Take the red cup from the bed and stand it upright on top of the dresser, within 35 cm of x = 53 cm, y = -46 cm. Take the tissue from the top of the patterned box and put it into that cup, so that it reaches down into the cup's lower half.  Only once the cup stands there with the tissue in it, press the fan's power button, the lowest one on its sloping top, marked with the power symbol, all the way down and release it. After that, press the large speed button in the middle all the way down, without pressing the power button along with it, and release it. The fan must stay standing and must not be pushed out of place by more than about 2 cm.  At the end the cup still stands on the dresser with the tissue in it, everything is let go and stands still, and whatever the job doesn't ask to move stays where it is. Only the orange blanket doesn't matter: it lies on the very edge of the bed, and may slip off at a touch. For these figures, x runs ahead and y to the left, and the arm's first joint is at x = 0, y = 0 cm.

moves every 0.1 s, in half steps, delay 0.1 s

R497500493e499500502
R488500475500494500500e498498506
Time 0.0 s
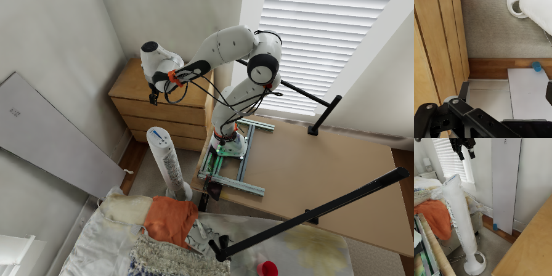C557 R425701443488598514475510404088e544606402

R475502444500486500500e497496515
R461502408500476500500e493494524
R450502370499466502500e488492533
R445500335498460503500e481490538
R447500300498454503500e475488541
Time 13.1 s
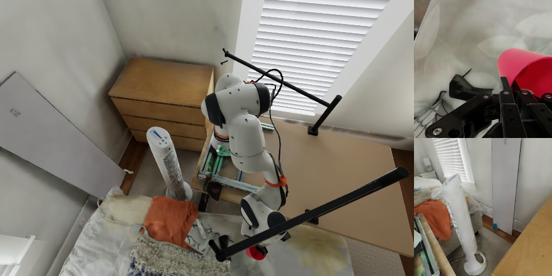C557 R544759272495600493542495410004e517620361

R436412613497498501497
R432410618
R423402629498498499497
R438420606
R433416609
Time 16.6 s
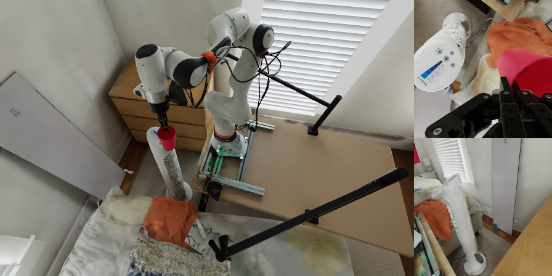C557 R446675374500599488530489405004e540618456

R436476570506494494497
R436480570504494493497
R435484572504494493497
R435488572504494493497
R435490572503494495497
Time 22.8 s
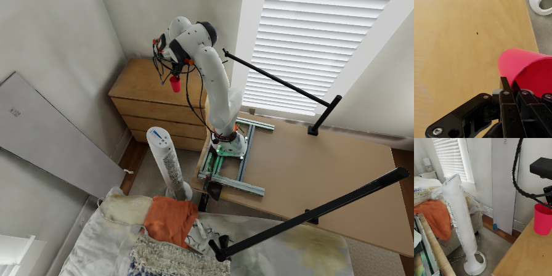C557 R440742539496600491449490415004e479620447

R512520511
R510516507
R504510501
R501502496
R499498494
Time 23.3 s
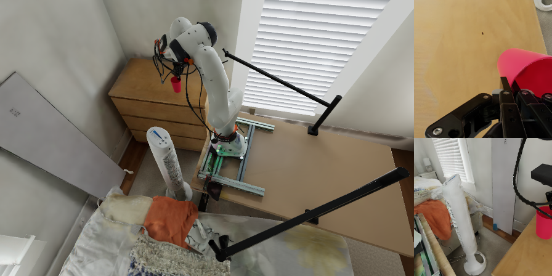C557 R441745541495600492447490416004e479621448

R499496494
R501496496
R502496494
R501496496
R501494496
R501494496
R501494496
R501496496
hold
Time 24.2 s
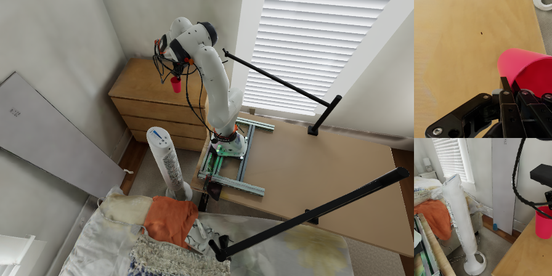C557 R441745540494600492447490416004e479621448

hold
hold
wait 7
R501520503
R501536503
R501544503
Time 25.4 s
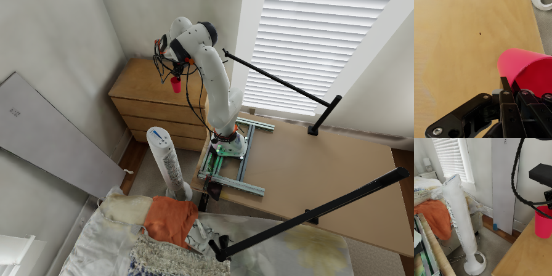C557 R441745540494600492447490416004e479620448

R498550503
R495548504
R492544504
R492538504
R492530504
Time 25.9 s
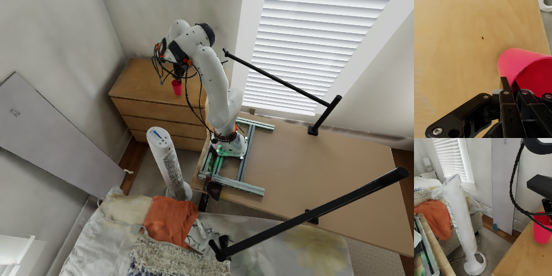C557 R442752539495600492447491416004e477623449

R492526504
R491526506
R493528507
R494528506
R494524506499500502536
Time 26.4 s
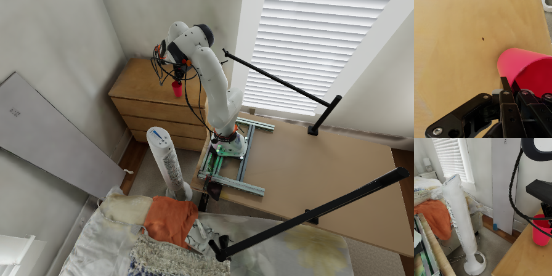C557 R442755539495600492447491416004e475624450

R494518506499500502536
R493514507499500502533
R493512507499500502524
R493512507499500502514
R493512507499500502505
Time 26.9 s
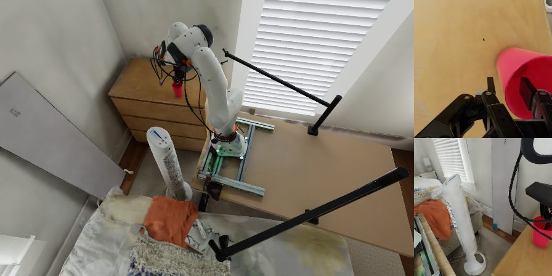C557 R442756539496600492447491416038e475625450

R493510507
R494508508
R496504507
R497502505
hold
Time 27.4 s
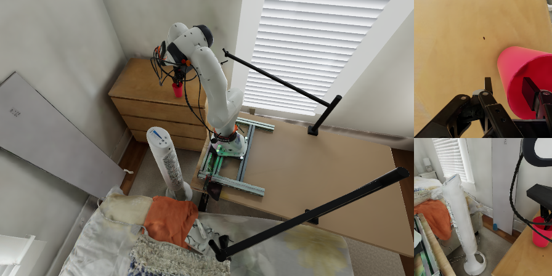C557 R441758540495600492447491416041e475626452

hold
hold
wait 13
R500452490498498499500
R498404482498496499500
R486378445500482500500
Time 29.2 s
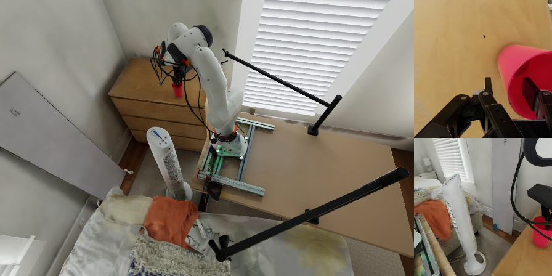C557 R441756540495600492448490415041e475625451

R477368409503472499500
R472378373503464499500
R475394348503460499500
R479404341503460499500
R485408343503460499500
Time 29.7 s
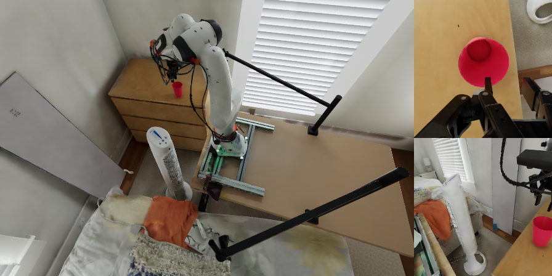C557 R434736526496600492467491406041e486613439

R489406345504460501508
R488406347504460501508
R485404347504460501511
R484404349504460501505
R484406352506460502500
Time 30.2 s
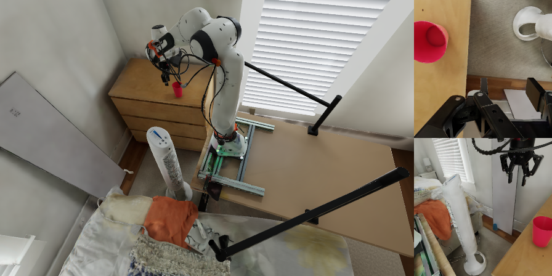C557 R428719499499600492496492400051e504604426

R486408356506462502500
R490410358506462502500
R490410361507462500500
R489412362509460501500
R490412365509460501500
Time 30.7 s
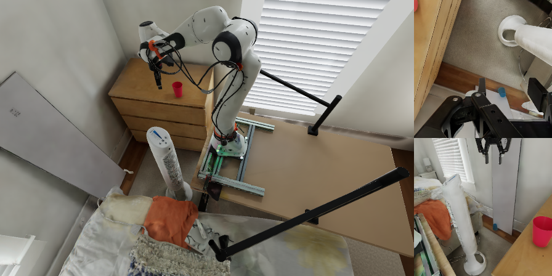C557 R422702472499600493523493403053e521601418

R490420372509460501500
R493426382509462501500
R495442397507466500500
R494456409507468500500
R492472415507470500500
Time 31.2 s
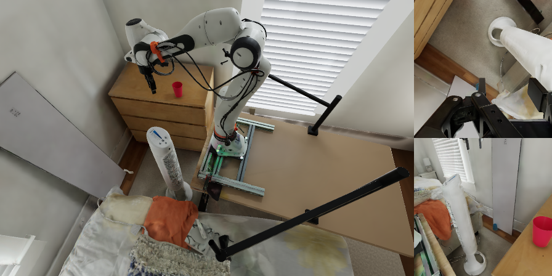C557 R419688448500600496546496411053e531602414

R489482416506472499500
R489490413506472499500
R488494410504472501500
R491496414504474501500
R492498422502478501500
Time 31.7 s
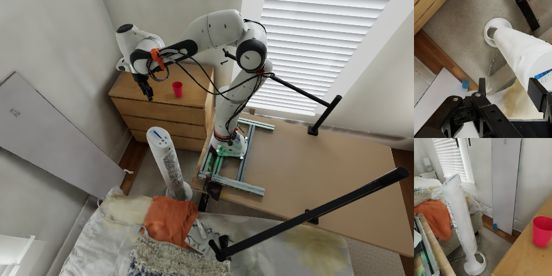C557 R416686431501600499562499421053e533603413

R496498435502480501500
R497498457499486502500
R499500466499490502500
R500500468499492502500
R500500468500492500500
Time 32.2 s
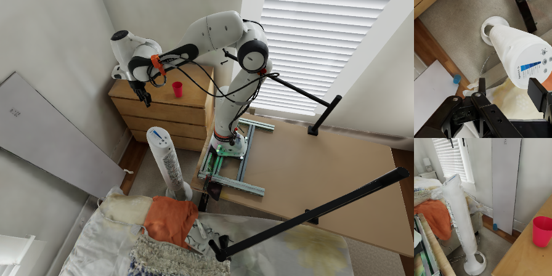C557 R415685421501600500569499428053e533603413

R499500470502492501500
R499500473502492501500
R498500474500494500500
R497500476499494502500
R497500476499494502500
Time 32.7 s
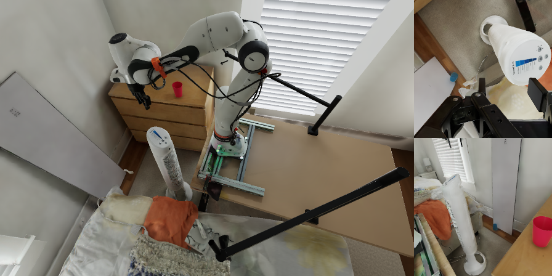C557 R414685416501600500572500431053e533603413

R498500482
R497500486
R498500492
R497500493
R497500493
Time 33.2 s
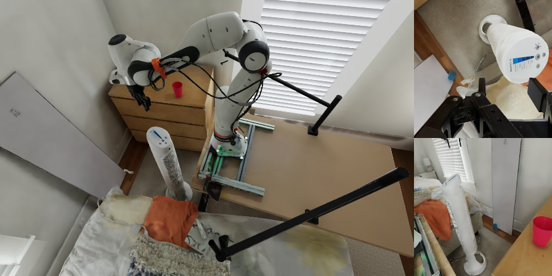C557 R414685414501600500574500433053e533603413

R499500494
R498500496
hold
hold
hold
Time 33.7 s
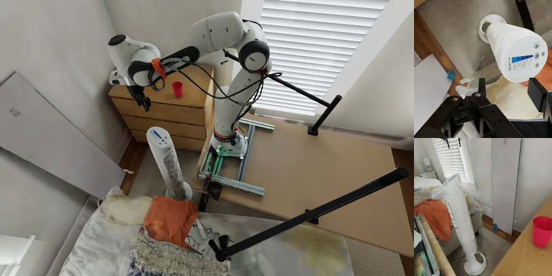C557 R414685413501600500574499433053e533603413

hold
R496502492503498499500e494498501
R485508468505492496500e474496502
R475520430511482491500e446492502
R462534385519472486500e407488495
R451550337530462481500e366488480
R451566291539454478500e333494457
R463584248545446477500e310506427
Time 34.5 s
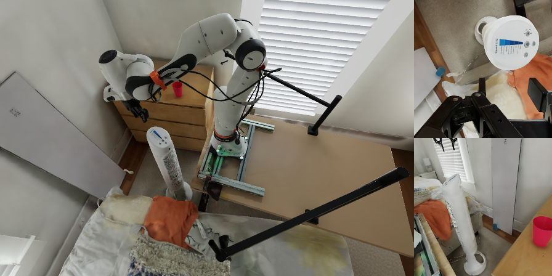C557 R412690394504600506585500447053e525602413

R473566315536462483500e347510433
R493578295537460484500e348526407
R526590269541452486500e355544378
R571612217544442491500e363566342
R562590276537456496500e394560368
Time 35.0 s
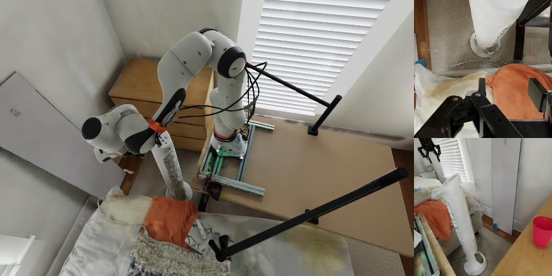C557 R415705350507596528598499479053e502604400

R600608263539452500500e414580341
R631622270538450501500e440598324
R595590335529464503500e458582363
R636606324529462507500e479598348
R666618332528458509500e504612344
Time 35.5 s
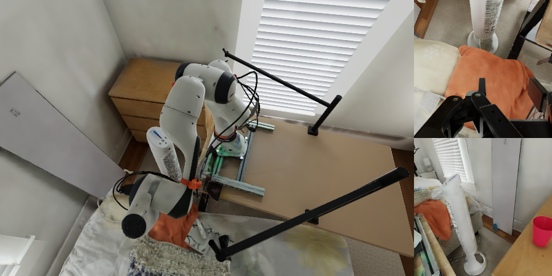C557 R441726306494589545599499515053e492616374

R703630335527454511500e528626338
R652600383522470510500e523602376
R648598407518472512500e535604388
R624586427515478510500e538598408
R611576440512480511500e538590422
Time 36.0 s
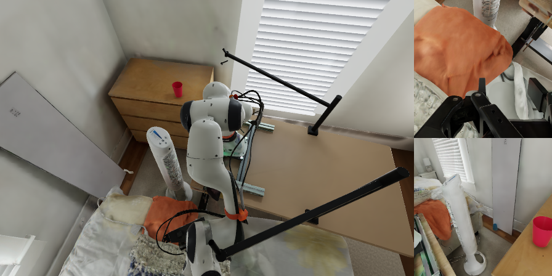C557 R478746282478583551591499542053e497631353

R584558458510486509500e533574438
R541534475508494510500e518554459
R505514486506502509500
R481502492504506508500
R477498494504506508500
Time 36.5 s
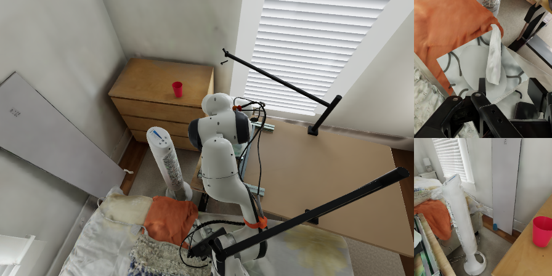C557 R493755276472581551586499550053e503639344

R479500498504506508500
R486502500504504508500
R490506500504504505500
R496506499
R498504499
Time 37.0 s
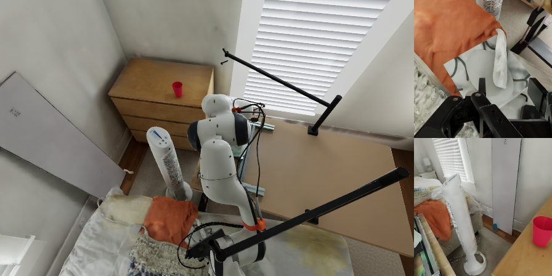C557 R491754275470580553587500549053e502641343

hold
hold
R502496501
hold
hold
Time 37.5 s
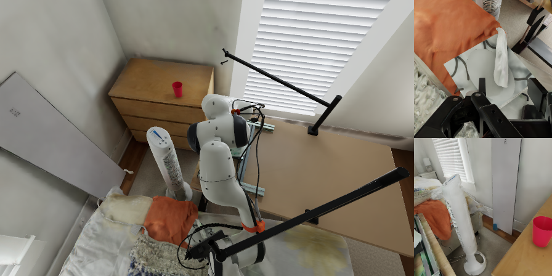C557 R491755275471579553588500548053e502642343

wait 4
R492512516500506500500
R483524529501512498500
R484524530501512498500
R487534530502512497500
R494540523501510496500
R502544518498508496500
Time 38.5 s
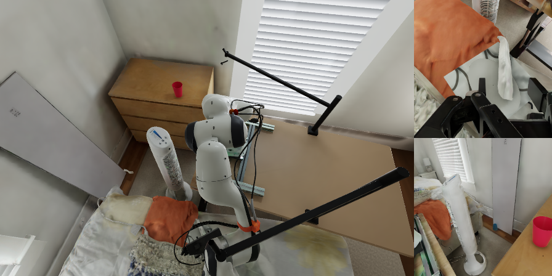C557 R487757279472578556590500544053e500643343

R505538511498506496500
R507536507496504495500
R505534503495504497500
R503534502495502497500
R503536502495502497500
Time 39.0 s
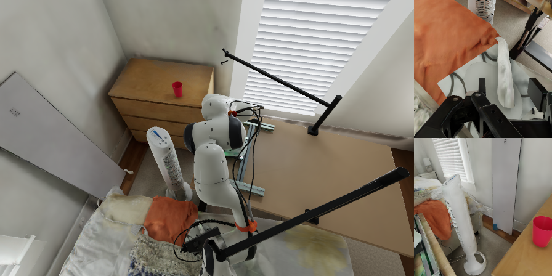C557 R487761282474577558591499542053e498644343

R503536502495502497500
R501536503495502497500
R500532500495502497500
R500526500494502498500
R499520497
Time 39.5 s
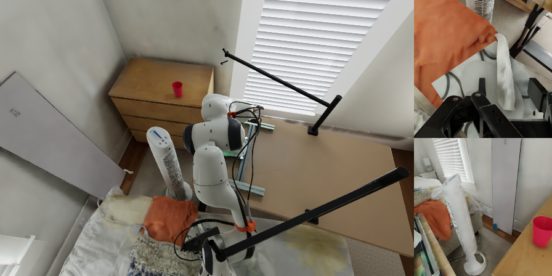C557 R487765283475577558591498541053e498645342

R499516497494502498460
R501514496494500498460
R501514496496500499460
R500512500497500498461
R502508501498500499471
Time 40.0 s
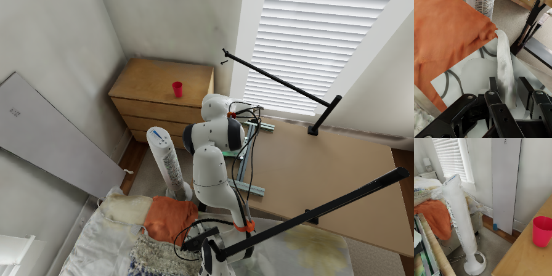C557 R487766282475578557591499541025e498645342

R498508499498500499481
R502504501498500499481
R502504501498500499481
R502504501
R502504501
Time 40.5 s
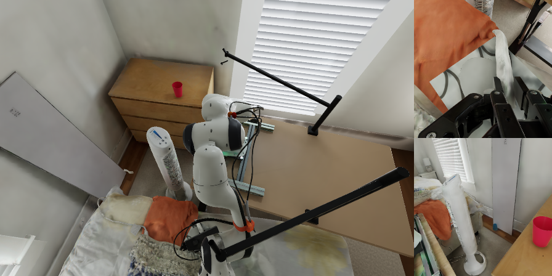C557 R487766282476579556591499541020e498645342

R502504501
R502504501
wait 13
R494460513500502500490
R486416524498506499490
R465392559496514499490
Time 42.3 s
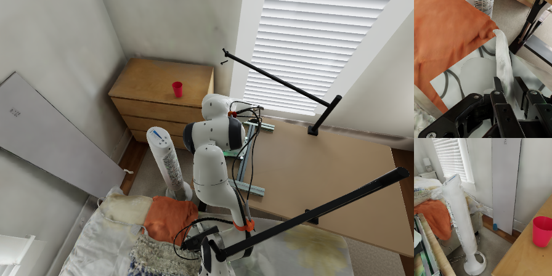C557 R486766282476579556592499540020e498642344

R447376590492522502490
R432374616491528503490
R449404596493520503490
R452410603493522503490
R457412606491522503490
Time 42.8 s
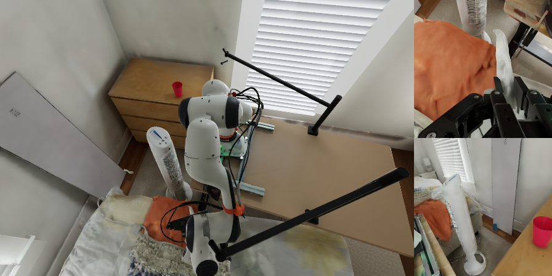C557 R476750295484582555596501527020e495627357

R449404618491526503490
R439394626488528504490
R435388628488530504490
R437386629488528504490
R440388628488526504490
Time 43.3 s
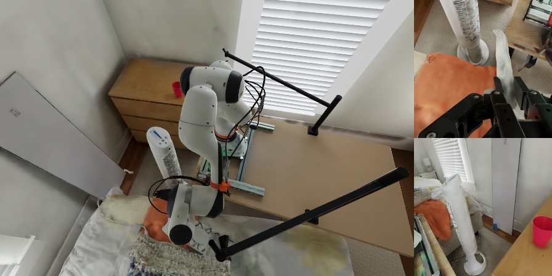C557 R464736315493585552600503507020e497613376

R441390627486524503490
R443394623487524501490
R442394622487524501490
R443394621489524502490
R443394621489524502490
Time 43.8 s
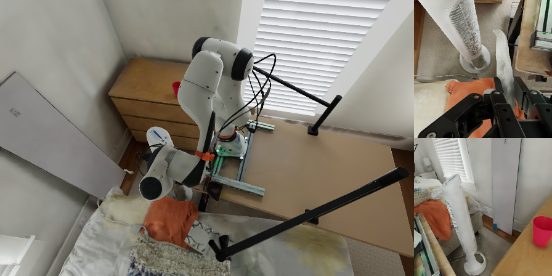C557 R450719337502590544599505486020e507603397

R444394622490524500490
R448392624491524499490
R448390624494524498490
R449390622494524498490
R450390621494524498490
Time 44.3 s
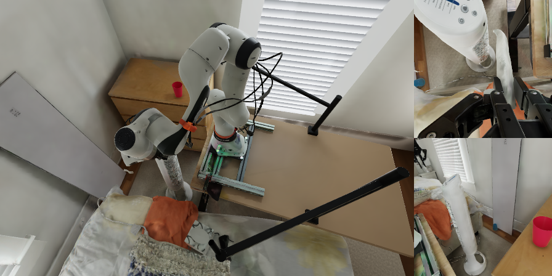C557 R436704359507594534594505467020e516601411

R450392613495524497490
R450394606495522497490
R455404592496520495490
R460412581499516494490
R477434552502510494490
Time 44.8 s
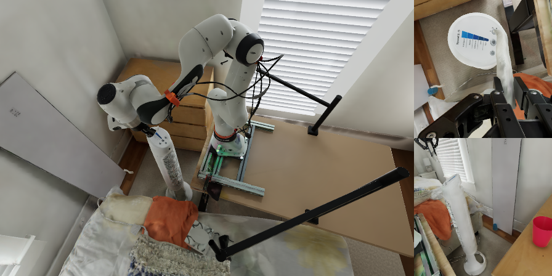C557 R425690380510596525587504450020e521601418

R480440544503508492490
R482446541503506492490
R481446543503506492490
R485452533504504493490
R487454530504502493490
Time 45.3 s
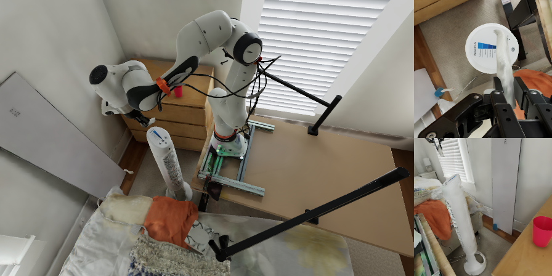C557 R420684388512597521582502443020e522602420

R490458525506502492490
R492458523506502492490
R492460523504500491490
R491462520504500491490
R491464520504500491490
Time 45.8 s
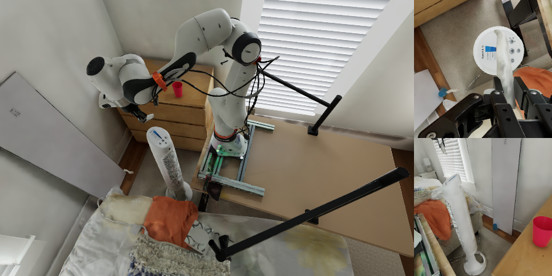C557 R417682392512598519580502440020e521602420

R492464519506500492490
R492464519506500492490
R495466514507498490490
R498468511507498490490
R500470507507496490490
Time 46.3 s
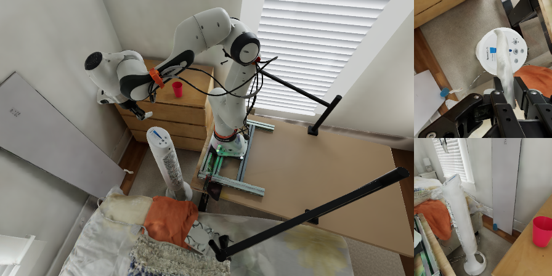C557 R415680395512598518579501438020e521602420

R502470504507496490490
R504470505507496490490
R504470505506496492490
R502472504507498493490
R502478501506498494490
